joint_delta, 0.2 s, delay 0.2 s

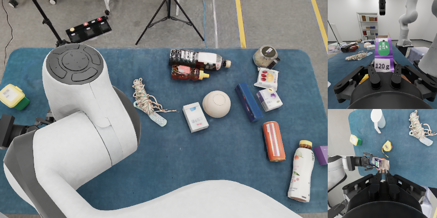R joints 13 -7 41 -129 25 137 -6, 308 231 299, -1 34 -94, -2 -94 -34, 10. L joints 16 27 32 -132 -47 77 127, 306 343 136, -1 -97 -24, -100 1 1, 52. Camera 160 0 844, 36 1 -93, 5 -100 1

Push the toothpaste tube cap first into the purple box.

R500500500500500500500501 L535493541545575477514460
